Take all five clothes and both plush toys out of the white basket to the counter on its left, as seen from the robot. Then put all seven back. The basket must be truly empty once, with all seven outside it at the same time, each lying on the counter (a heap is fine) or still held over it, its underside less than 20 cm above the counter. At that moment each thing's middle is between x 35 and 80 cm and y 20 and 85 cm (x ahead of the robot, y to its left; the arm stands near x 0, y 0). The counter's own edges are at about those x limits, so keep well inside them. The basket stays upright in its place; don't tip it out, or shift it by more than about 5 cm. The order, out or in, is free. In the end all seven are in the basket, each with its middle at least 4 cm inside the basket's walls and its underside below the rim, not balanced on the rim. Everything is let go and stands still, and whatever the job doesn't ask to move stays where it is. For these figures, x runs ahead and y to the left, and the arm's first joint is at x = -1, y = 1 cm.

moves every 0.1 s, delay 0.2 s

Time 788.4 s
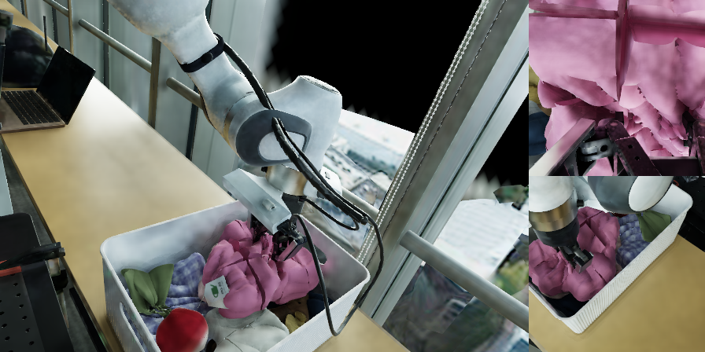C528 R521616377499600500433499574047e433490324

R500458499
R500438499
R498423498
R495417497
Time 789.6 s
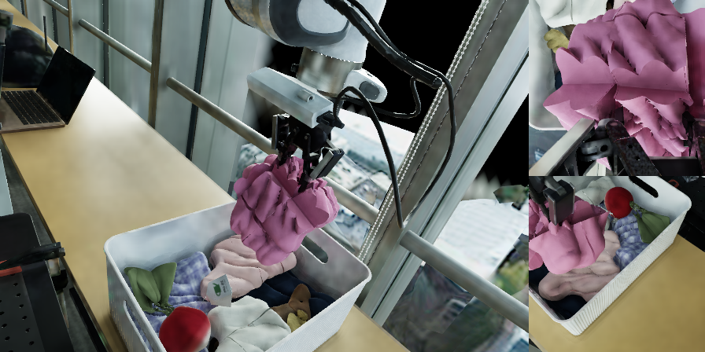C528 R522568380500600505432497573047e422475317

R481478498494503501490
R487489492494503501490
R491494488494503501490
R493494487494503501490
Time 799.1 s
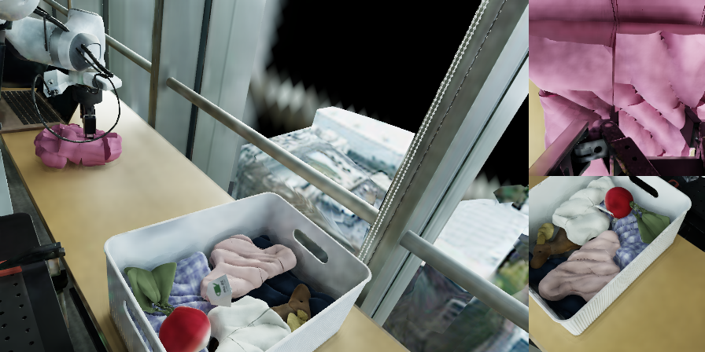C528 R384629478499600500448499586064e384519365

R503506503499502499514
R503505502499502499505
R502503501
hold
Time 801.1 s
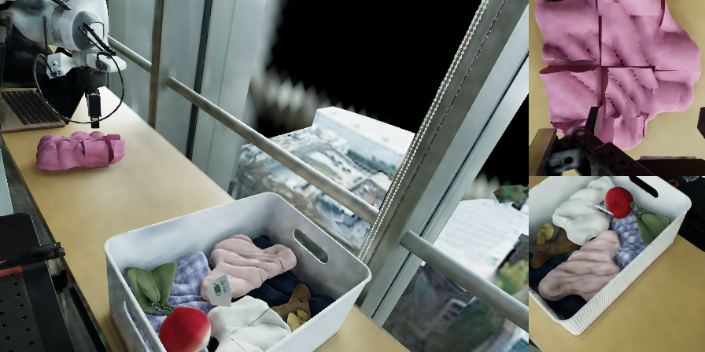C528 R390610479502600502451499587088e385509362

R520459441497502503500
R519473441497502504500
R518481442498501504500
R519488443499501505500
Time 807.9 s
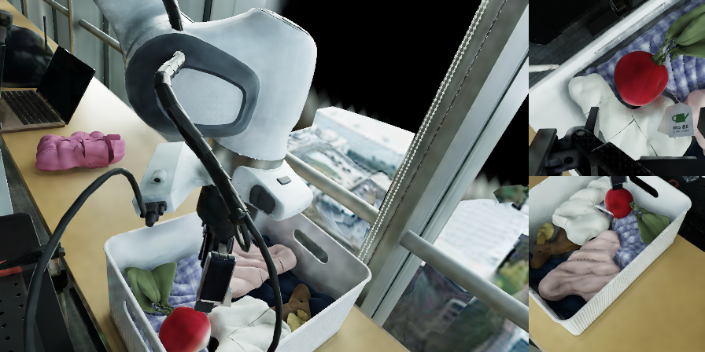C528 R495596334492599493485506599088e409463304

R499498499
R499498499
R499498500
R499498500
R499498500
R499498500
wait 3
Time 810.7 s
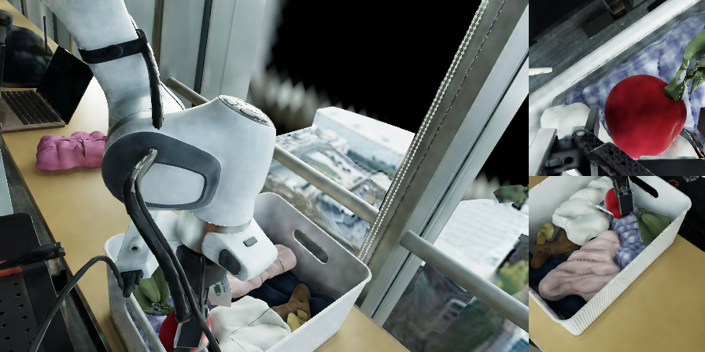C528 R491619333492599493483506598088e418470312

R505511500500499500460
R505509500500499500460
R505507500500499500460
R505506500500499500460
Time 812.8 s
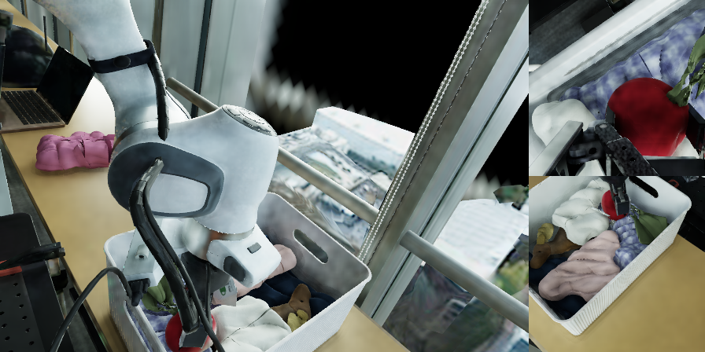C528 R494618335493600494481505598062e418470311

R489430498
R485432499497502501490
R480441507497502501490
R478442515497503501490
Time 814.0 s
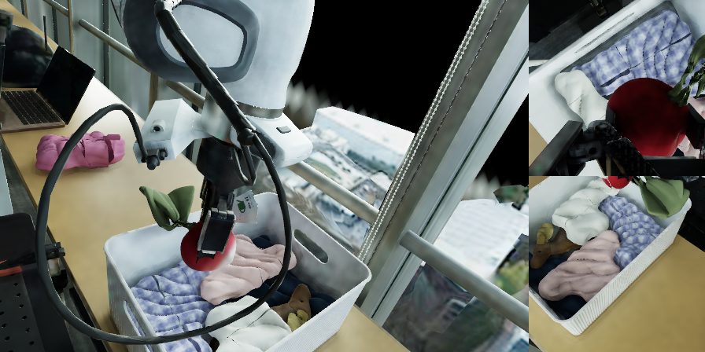C528 R493584341493600494482504598061e403460300

R495495498
R497498498
R498501498
R499502499
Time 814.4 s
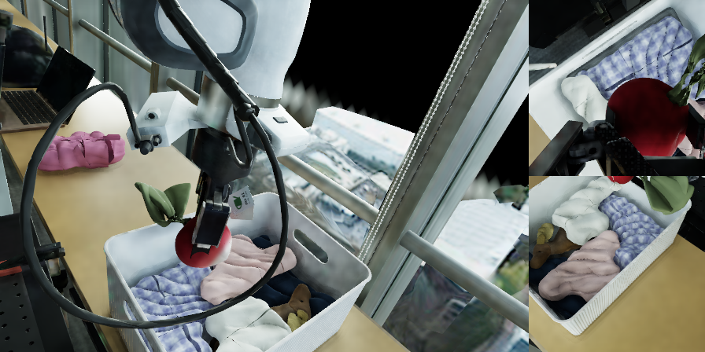C528 R491582340492599493483506598061e401459299

hold
hold
R502501501
R502500501
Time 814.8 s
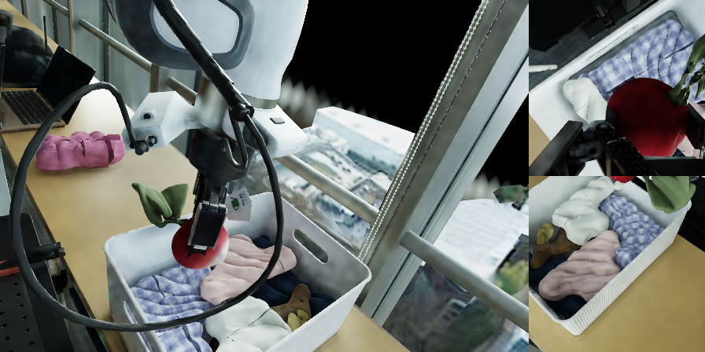C528 R490582340492599493483506598061e401459299

R502500501
R502500501
R502500501
R502500501
R502500501
R502500501
R502500501
R502500501
R502500501
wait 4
R495499513500501500490
R490496526
R485495539501502499490
R481495545501503499490
R479496546501504499490
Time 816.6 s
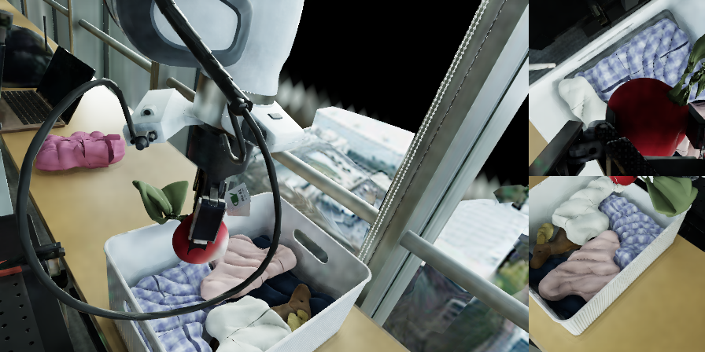C528 R489582345493600493483506598061e400459300

R480497545501505499490
R480498545501505500490
R481498544501505500490
R481500545502505500490
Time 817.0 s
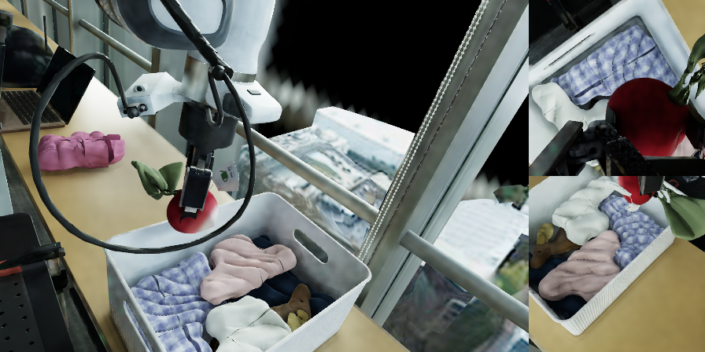C528 R482581358495600493484506599061e399459302

R482501546502505501490
R482503547502505501490
R483504548501505501490
R483505548501505501490
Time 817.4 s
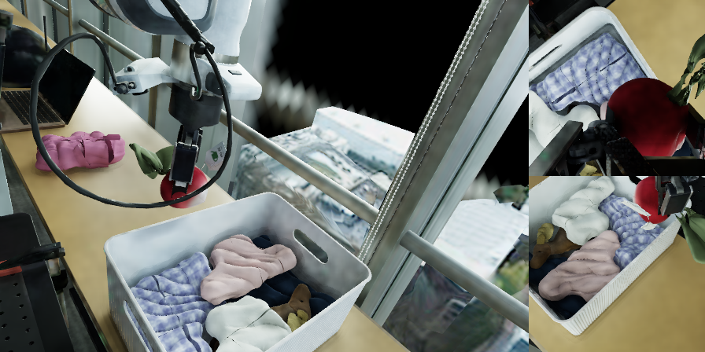C528 R476580371496600495487505599061e398459304

R482506549501505501490
R482507549501505501490
R482509548502506502490
R483511548502506502490
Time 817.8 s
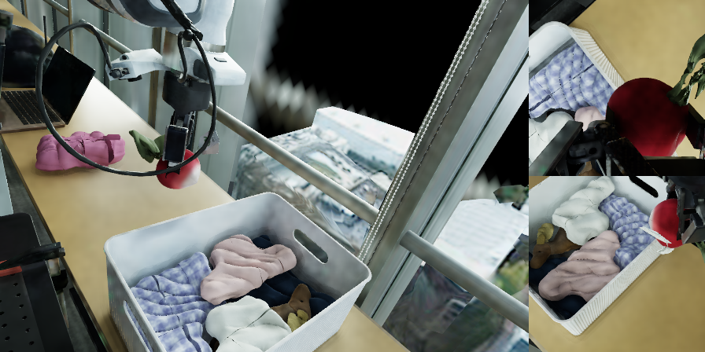C528 R470580383498600495489505599061e398461309

R483514548502505502490
R484517548501505501490
R483519548501505501490
R484522547501505501490
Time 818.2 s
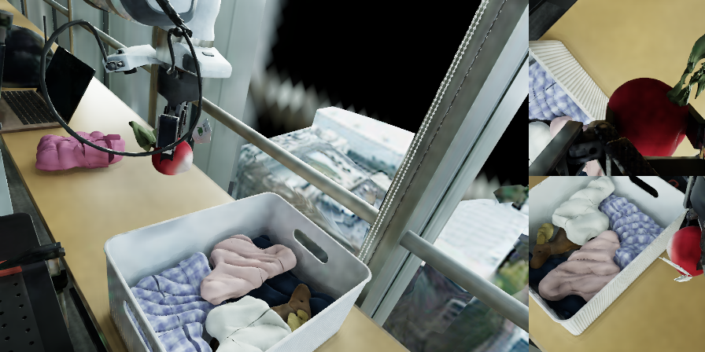C528 R464582396498600496492504600061e399463314

R484523546501505501490
R485524546501505502490
R485525546501505502490
R485525546501505502490
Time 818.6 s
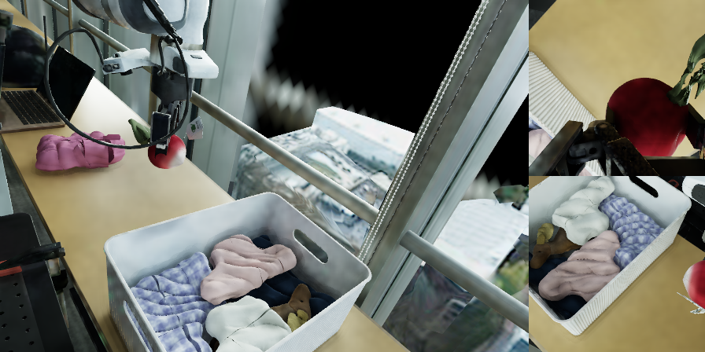C528 R459587408499600497494503600061e400466322

R484526546502505501490
R484526547502505501490
R484526546501505501490
R484525546501505502490
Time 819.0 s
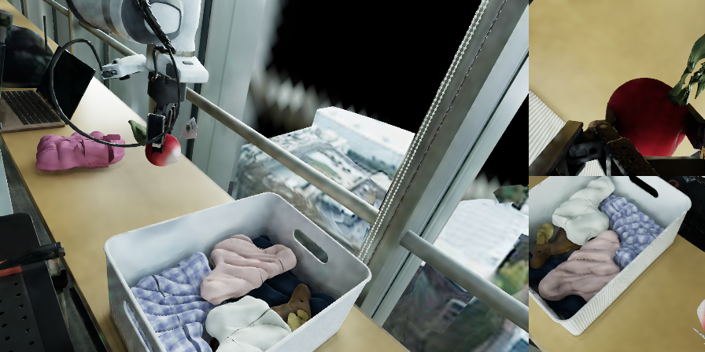C528 R453594420500600498496502600061e401471330

R485525547501505502490
R485526547501505501490
R485526547501505501490
R484527547501505501490
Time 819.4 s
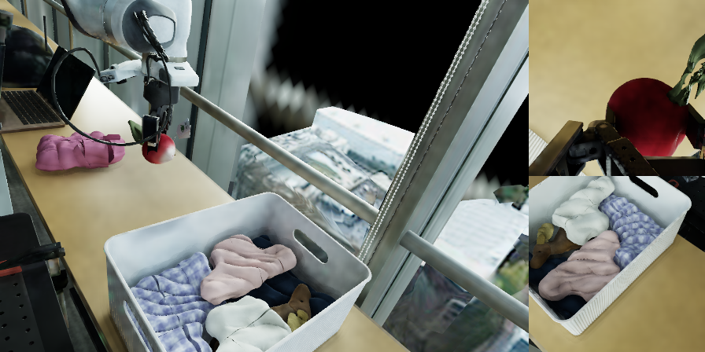C528 R448599431500600498499502600061e402478337

R484527547501505501490
R485528546501505501490
R485528545501505501490
R486530544500505501490
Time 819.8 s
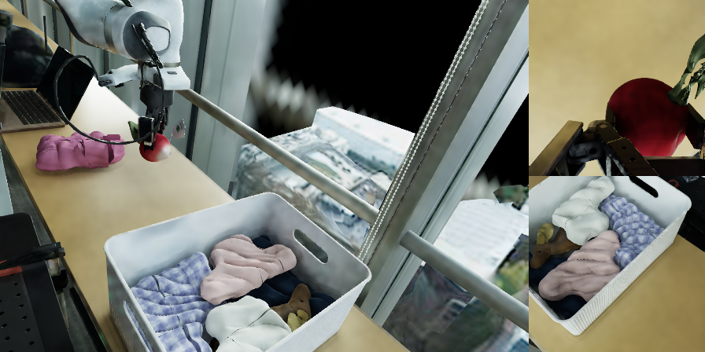C528 R442606443501600499501501600061e401485345

R486532543500504502490
R488536538500504502490
R490538532499504502490
R493532523499504502490
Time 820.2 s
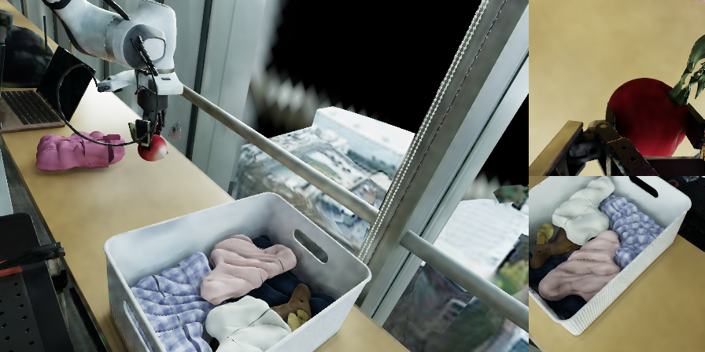C528 R438613455502600501503499600061e400495352

R495529517499503502490
R497525512499503502490
R498523509499503502490
R498521507499503502490
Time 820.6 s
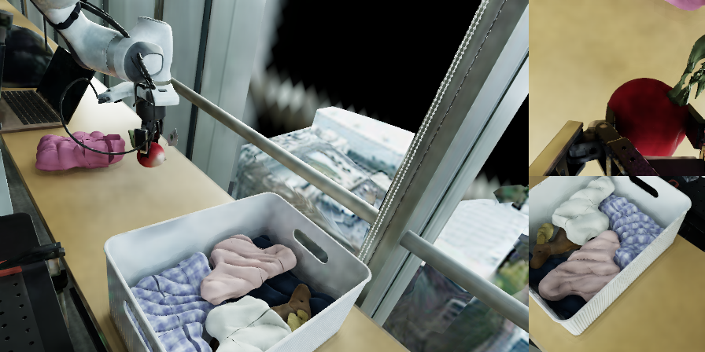C528 R436622460502600501504499600061e400503357

R498518507499503502490
R497513506499503502490
R497512505499503502490
R497512504499503502490
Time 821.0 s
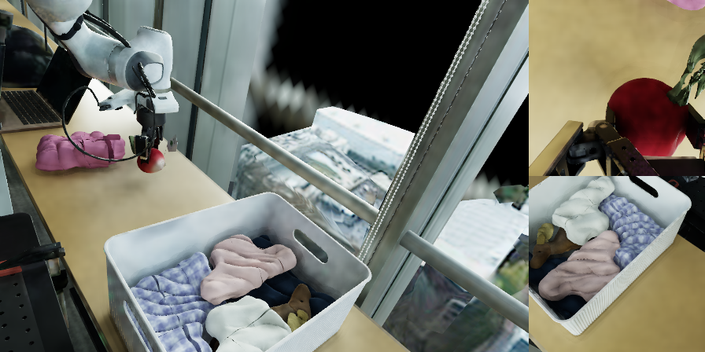C528 R436627461502600500505499600061e401507359

R497513503499502502490
R498514503499502502490
R498512503500502502490
R498510503500502502527
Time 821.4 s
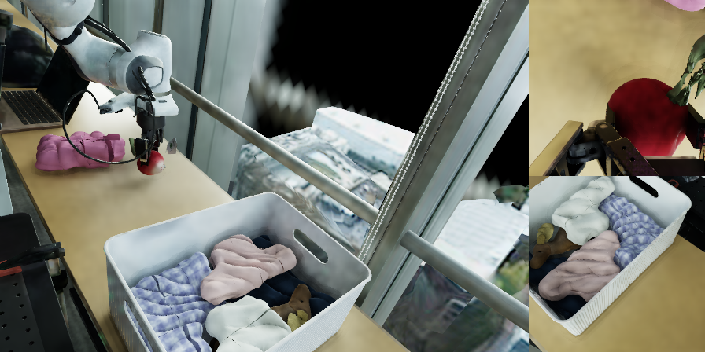C528 R435629462502600500505500600061e401510360

R498507503500502502527
R498505503500502502527
R498505503500502502520
R498505502500502502510
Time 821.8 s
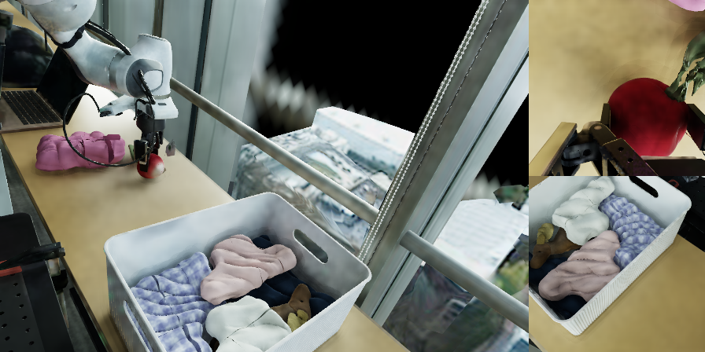C528 R435630462502600500505500600078e401511360

R498505501500502502500
R498504501500502502500
R498502500
hold
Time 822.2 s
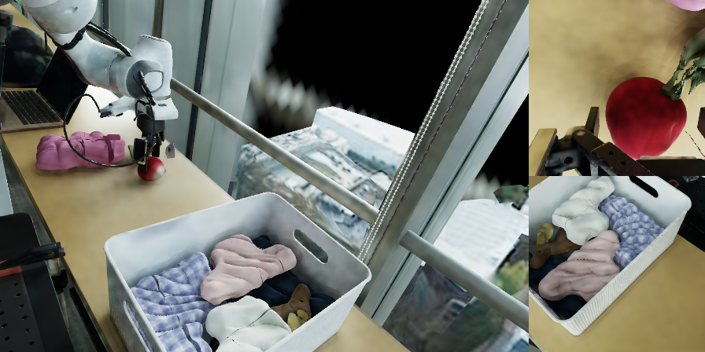C528 R435631462502600500506500600088e401512360

hold
R499498499
R500499498
R500499498
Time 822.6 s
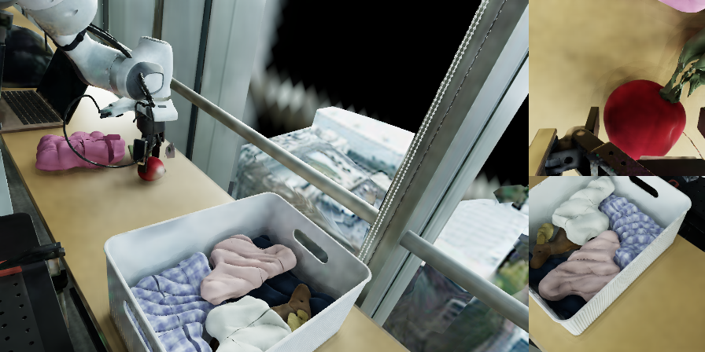C528 R435632462501600500507499600088e401512360

R500499498
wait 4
R500475499
R501451498
R504430493500498500500
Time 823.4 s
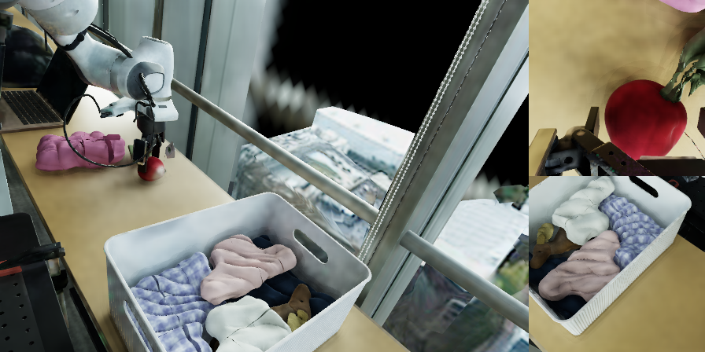C528 R435631462500600500507500600088e401511360

R506419486
R512422473499494500500
R517430462499492500500
R520448454498490500500
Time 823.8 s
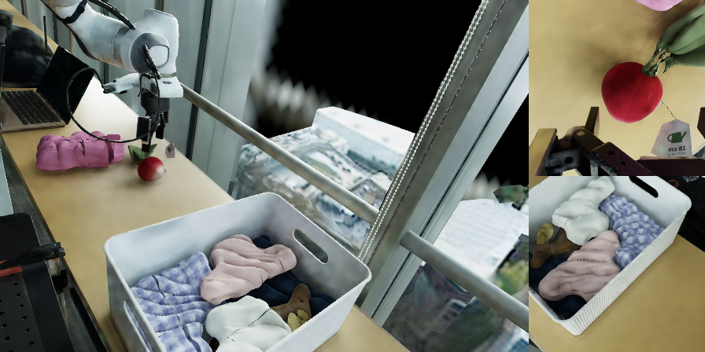C528 R437610463500600501506499600088e401502356

R522463451498490500500
R522477450498489500500
R522486450499488499500
R522492450499488499500
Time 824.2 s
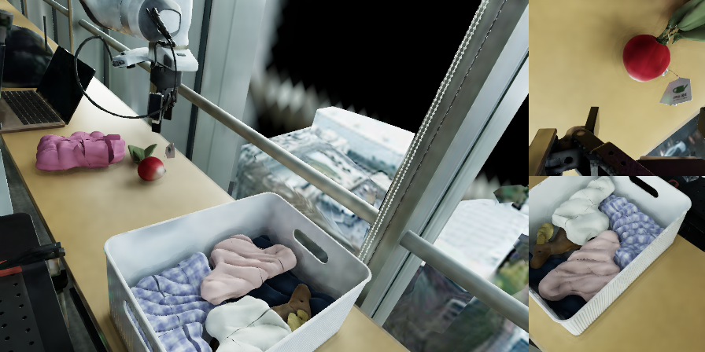C528 R446595454500600501498499600088e403490348

R523495451500488499500
R524497452501488498500
R525498454501487498500
R525499454502487498500
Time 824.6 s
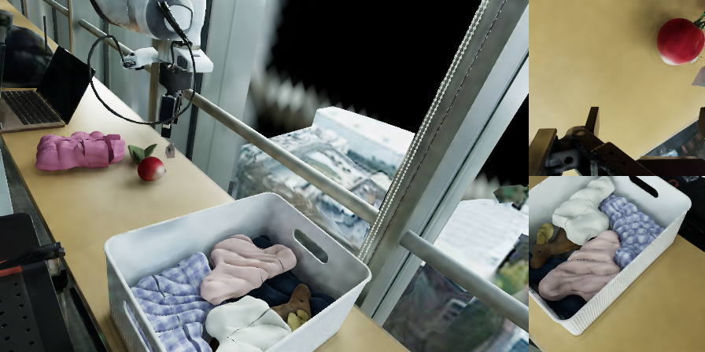C528 R454593442498600499489501599088e405484342

R526499455502487498500
R526500455502488497500
R525499455502488497500
R525499456502488497500
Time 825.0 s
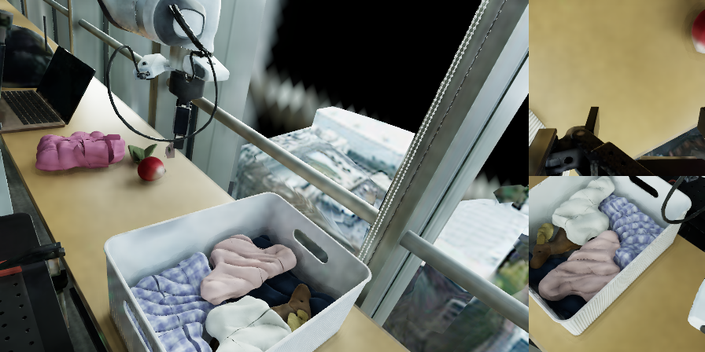C528 R463593430498600499478501598088e408480337

R525499455501487497500
R526499455501487497500
R527499456501487497500
R527499456502487497500
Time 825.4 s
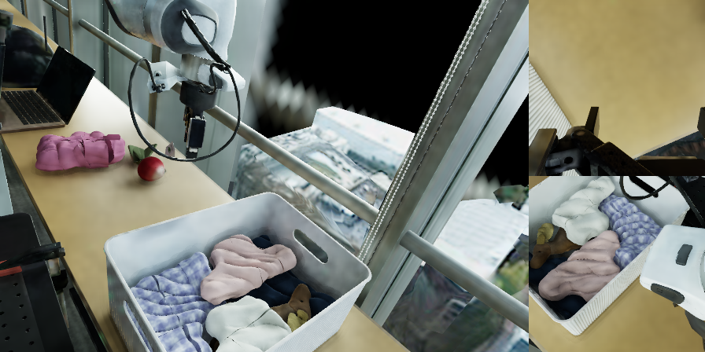C528 R471593419498600499468501595088e410477332

R527500456502488497500
R527500455501488497500
R526500456501488497500
R527499457501487497500
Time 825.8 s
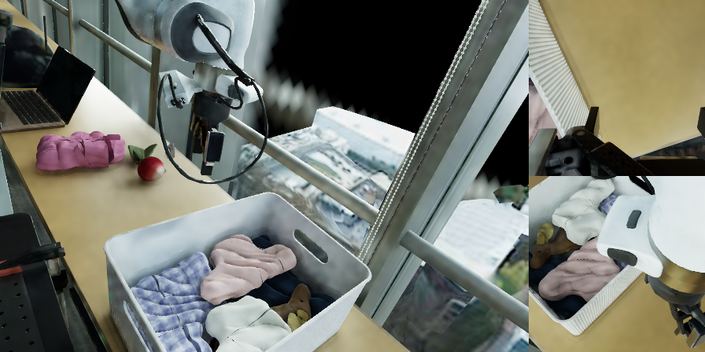C528 R481593408497600499459500591088e412475327

R527499457502487496500
R528499456502488496500
R527499456501488496500
R527500456501488497500
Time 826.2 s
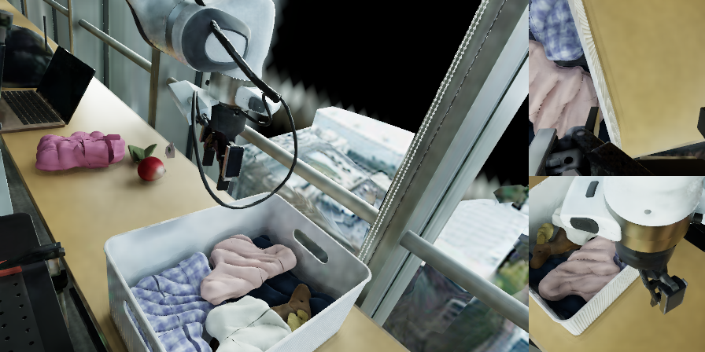C528 R490593397497600499449499586088e415473323

R526500457501488497500
R527501457501488497500
R527502458501488497500
R518502470501491497500
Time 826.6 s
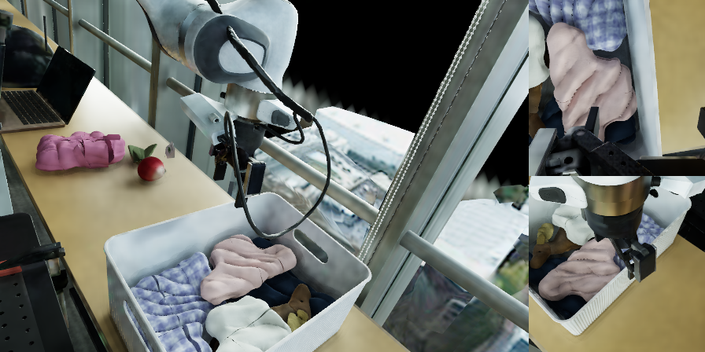C528 R499593385497600499441499581088e417473319

R517504473501491497500
R515506476501491496500
R515508476501492496500
R512507480501494497500
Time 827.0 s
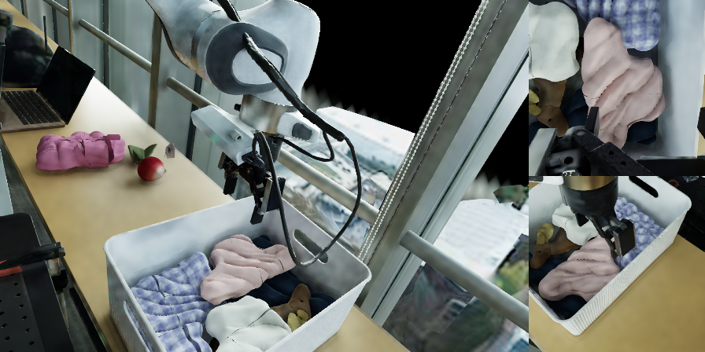C528 R505593377497600499435499576088e419473317

R511509482501495497500
R511510485501495497500
R510511487501495497500
R510511488501495497500
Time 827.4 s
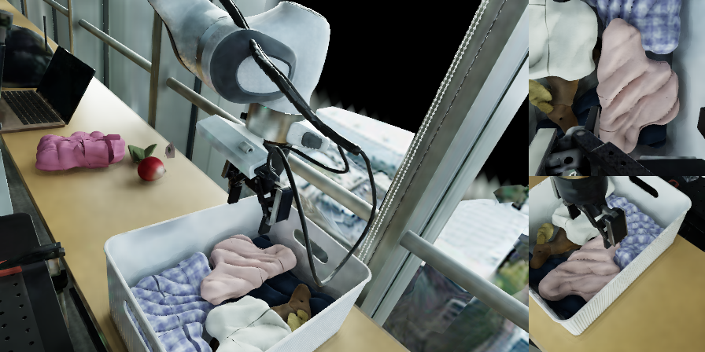C528 R508594372498600499432499573088e421473315

R510511489501496497500
R510510490501496497500
R510510490501496497500
R510509491501496497500
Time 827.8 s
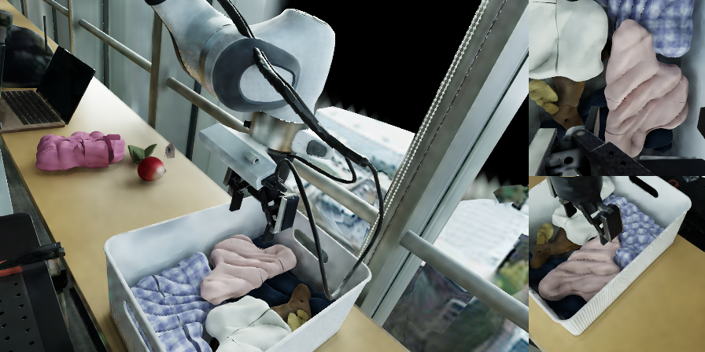C528 R509596370497600499430499571088e422474315

R509508493501497497500
R507506495501498497500
R506505497501498497500
R506505498501498496500
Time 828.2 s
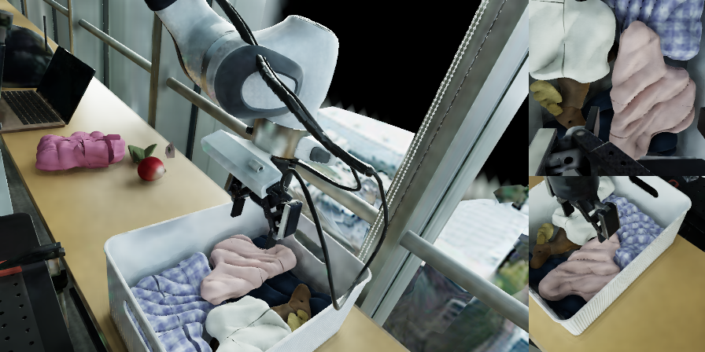C528 R511597368497600499429499570088e422474315

R506504498501498496500
R506505497501498497500
R503505496
R501503497
R500501499
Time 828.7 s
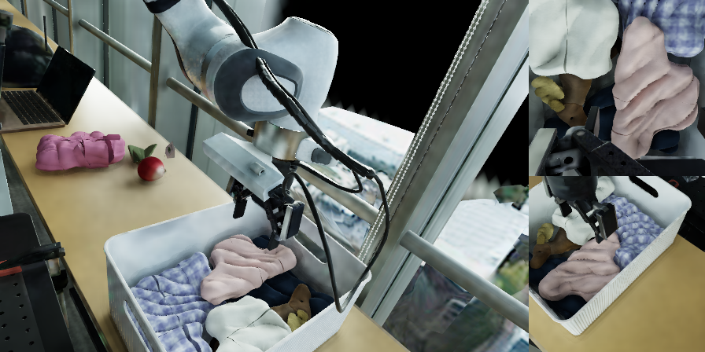C528 R512598368499600500428500569088e423474315

R499500500
hold
R499499501
R499498501
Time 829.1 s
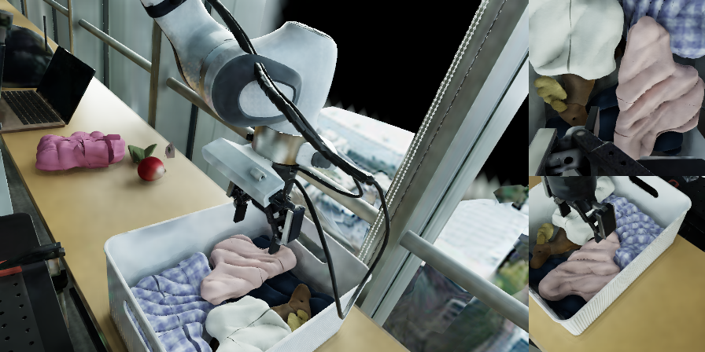C528 R512599367500600500428500569088e423474315

R499498500
hold
hold
hold
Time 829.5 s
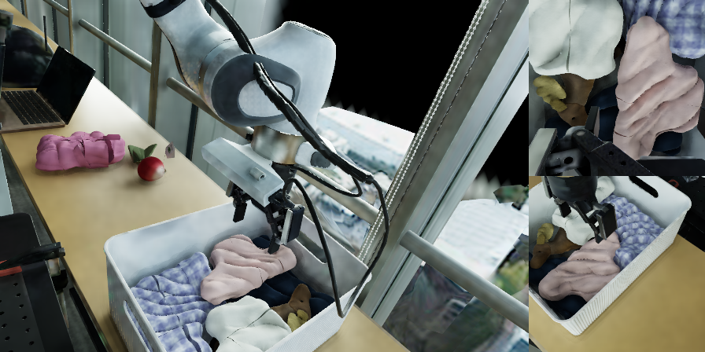C528 R512598367500600500427500569088e423474315

hold
R499498500
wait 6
R498513501
R498525502
R498536503
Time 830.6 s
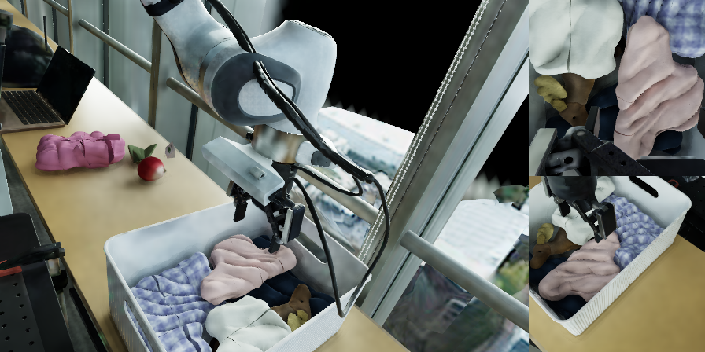C528 R512598367500600500428500569088e423475315

R501544505
R504548506
R506547506
R506536506
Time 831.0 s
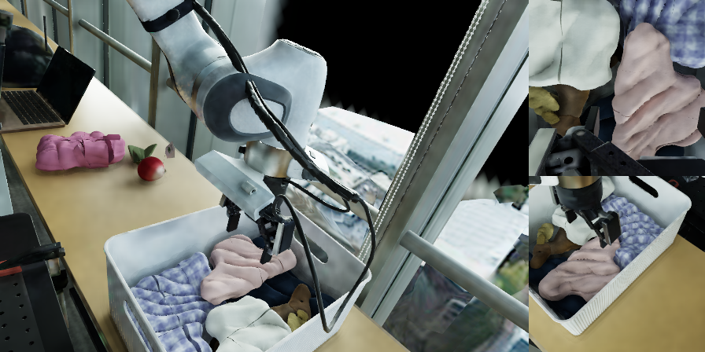C528 R510608367499600499427500569088e425477317

R507531506
R507526507
R508523507
R508522507
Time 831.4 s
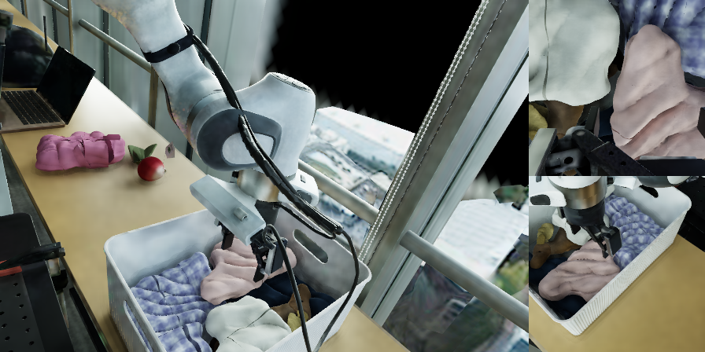C528 R510617367499600499428500569088e428481319

R508520508
R508515508
R509514508
R509514509
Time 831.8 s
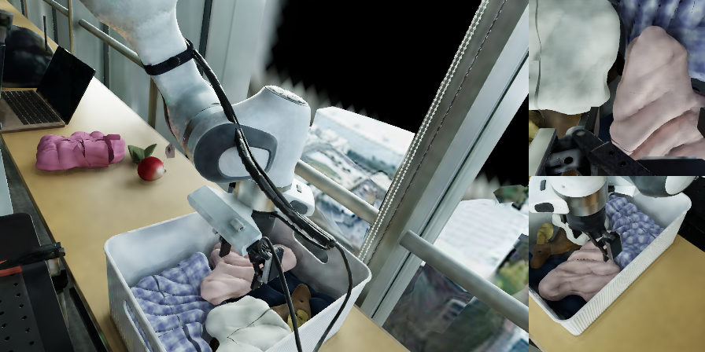C528 R509621366499600499428500569088e429483320

R509516509
R509514509
R509514509
R509513509
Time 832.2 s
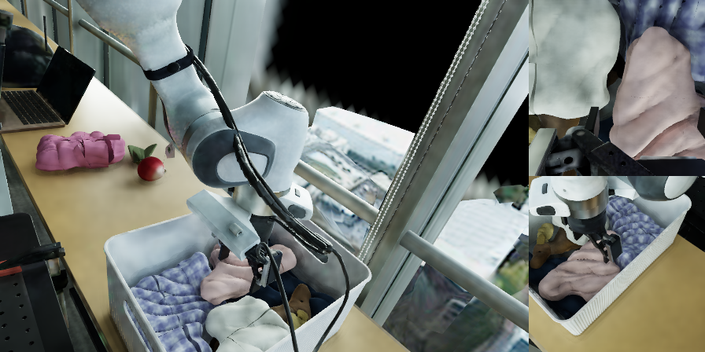C528 R509623366499600499428500569088e430484320

R509511509501501499460
R509510509501501499460
R509509509501501499460
R508509508501500499460
